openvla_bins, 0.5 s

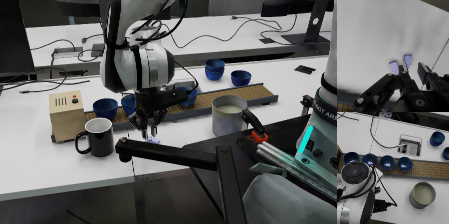R -60 71 1020, 1 85 53, -86 27 -43, 24. Camera 667, 0 -84 -54

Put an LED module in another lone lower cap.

129 141 135 128 128 128 72
